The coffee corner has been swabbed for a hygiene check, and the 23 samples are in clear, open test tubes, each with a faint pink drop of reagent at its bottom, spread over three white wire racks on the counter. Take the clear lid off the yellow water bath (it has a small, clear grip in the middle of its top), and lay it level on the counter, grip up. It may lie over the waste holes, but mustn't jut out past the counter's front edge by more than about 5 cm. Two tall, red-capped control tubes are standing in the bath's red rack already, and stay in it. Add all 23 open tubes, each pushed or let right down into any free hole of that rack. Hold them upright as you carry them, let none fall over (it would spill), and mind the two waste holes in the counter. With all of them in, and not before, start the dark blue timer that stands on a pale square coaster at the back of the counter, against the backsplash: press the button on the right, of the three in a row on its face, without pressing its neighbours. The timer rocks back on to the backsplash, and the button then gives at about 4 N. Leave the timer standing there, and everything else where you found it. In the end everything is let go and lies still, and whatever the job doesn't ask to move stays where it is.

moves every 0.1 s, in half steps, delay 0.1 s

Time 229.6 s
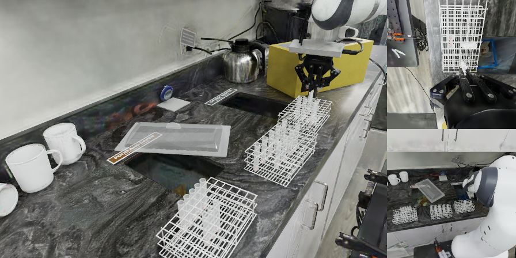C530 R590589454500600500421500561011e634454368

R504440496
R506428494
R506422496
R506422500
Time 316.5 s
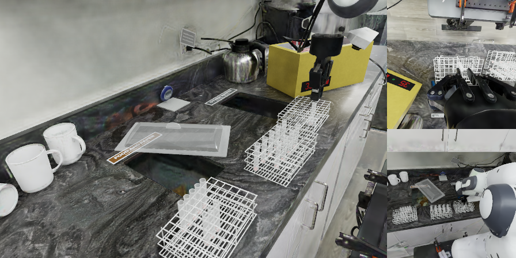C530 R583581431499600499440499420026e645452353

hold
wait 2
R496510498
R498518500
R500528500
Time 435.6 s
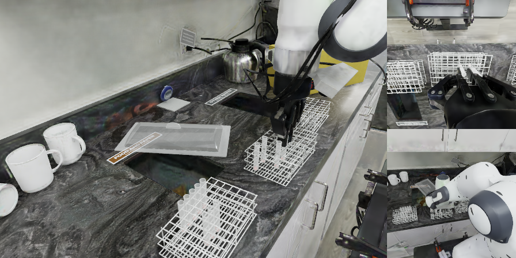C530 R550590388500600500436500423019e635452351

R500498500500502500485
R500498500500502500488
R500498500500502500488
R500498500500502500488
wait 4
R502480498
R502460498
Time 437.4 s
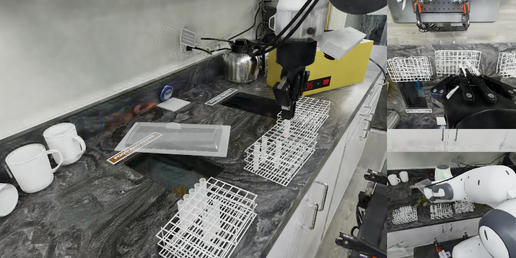C530 R550571388502600500435501424011e647452344

R533386564498508504490
R552404610500516504490
R573434649500520502490
R583458666498520502490
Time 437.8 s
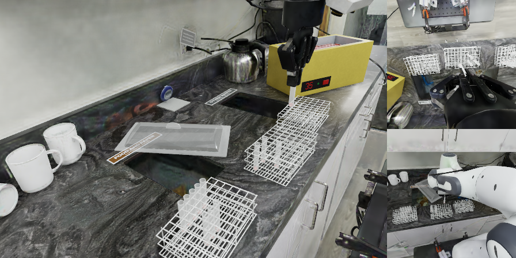C530 R555555398501600501430501429011e654453340

R585470668496518500490
R585474666496518500490
R582476664498514500490
R580478664498512500490
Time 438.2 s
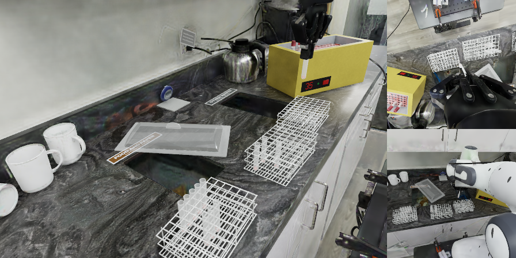C530 R570548423500600501421501439011e655453341

R583480666498508498490
R585480666496504498490
R591478668496502498490
R593478668496502498490
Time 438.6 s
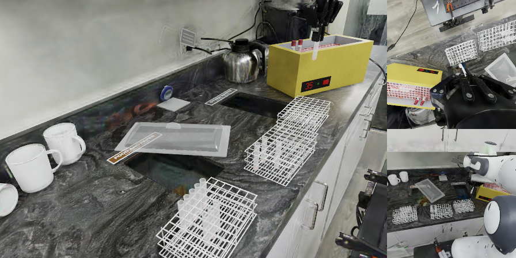C530 R585543446499600501416500446011e651452347

R597480667498502496490
R597482669498500496490
R593490672498502498490
R589496676498506498490
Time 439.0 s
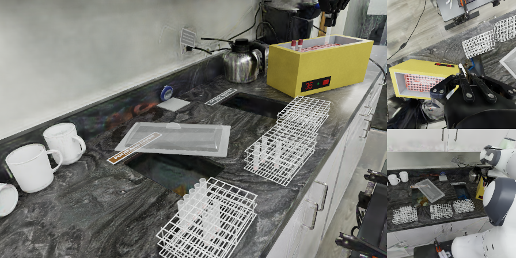C530 R602538469500600501413501450011e645452358

R584502680496508500490
R580508685496510500490
R576510687496508500490
R574512687498508498490
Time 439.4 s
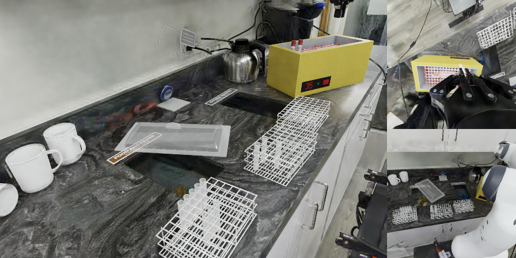C530 R618536492500600501409500458011e638455373

R563530668498506498490
R551550649498504498490
R526570606
R509582573
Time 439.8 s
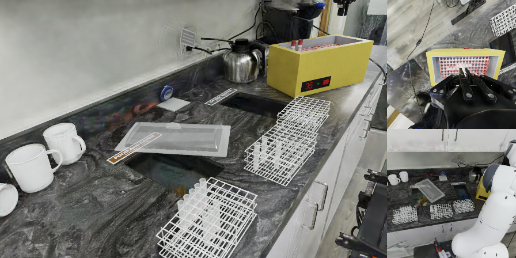C530 R630539513500600500406500465011e632464392

R495576544500494500490
R488562533504494502490
R490546529506494502490
R490538523506492504490
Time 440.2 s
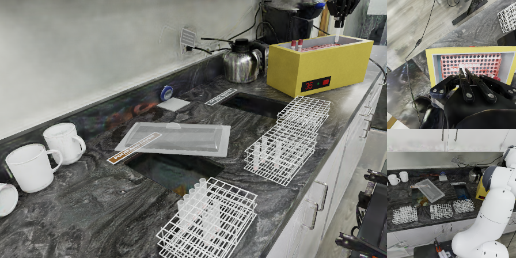C530 R631550517502600497406500465011e630469399

R491532519506492504490
R491532517506494504490
R491530515506494504490
R491528515506494504490
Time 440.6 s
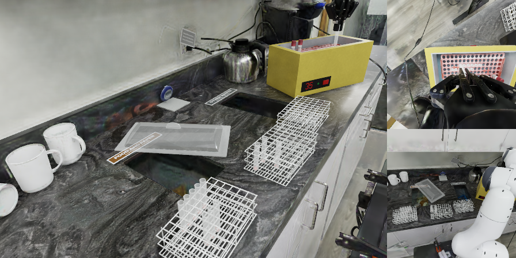C530 R631552518502600497406501465011e629470400

R489522515506494504490
R489520513506494504490
R489518513506494504490
R489516513506494504490
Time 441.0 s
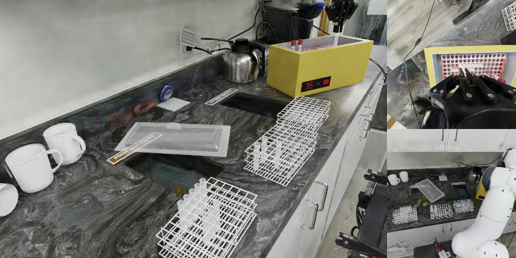C530 R631554518502600497406501465011e629470401

R489516513506494504490
R491514509504494504490
R492510505
R496504502
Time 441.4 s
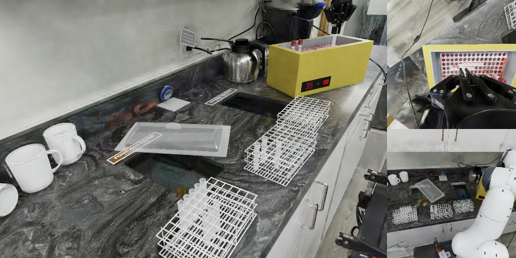C530 R630555520500600500407500463011e629470401

hold
hold
hold
hold
R502500498
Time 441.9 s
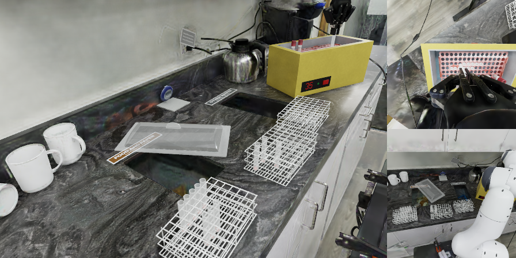C530 R630556520500600500407500462011e629471401

R502504498
R500506498
R500510498
R500512498
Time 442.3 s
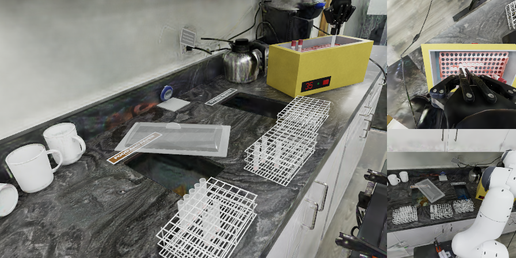C530 R630556520500600500407500462011e629471401

R500514498
R500514500
R500516500
R500518500
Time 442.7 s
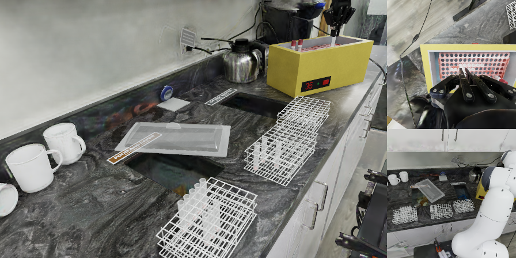C530 R630558520500600500407500462011e629471401

R500522500
R500518502
R500518502
R500518502
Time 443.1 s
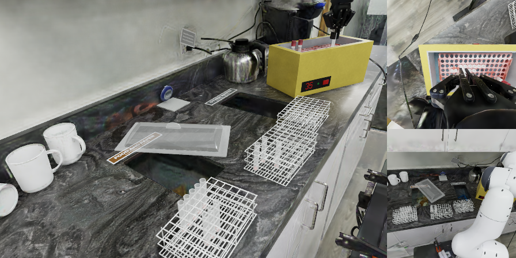C530 R630560519500600500407500462011e628471401

R500518500
R500520500
R498522500
R498520500
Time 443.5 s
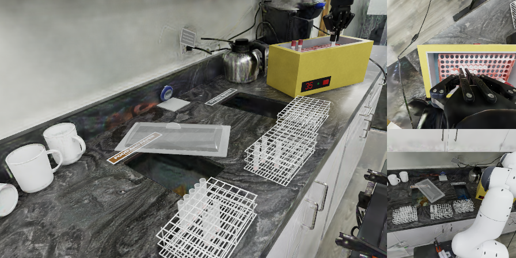C530 R630562519500600500407500462011e628471401

R498520500
R498522500
R498520500
R498520500
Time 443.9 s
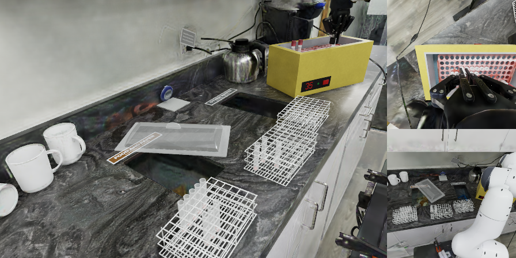C530 R630565519500600500407500463011e628472402

R498522500
R498520500
R498516500
R498510500
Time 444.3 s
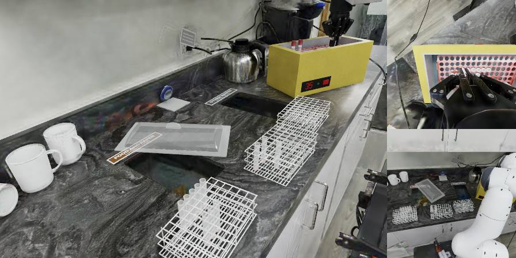C530 R630567519500600500407500463011e628472402

R498506500
R496504500
R496504500
R498504500
hold
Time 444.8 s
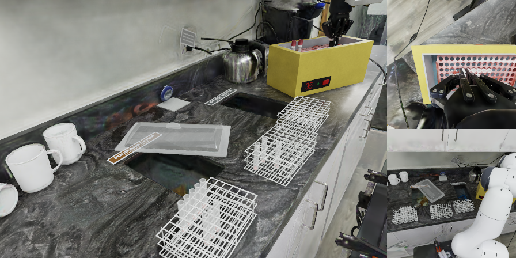C530 R630568519500600500407500462011e627472402

hold
hold
hold
hold
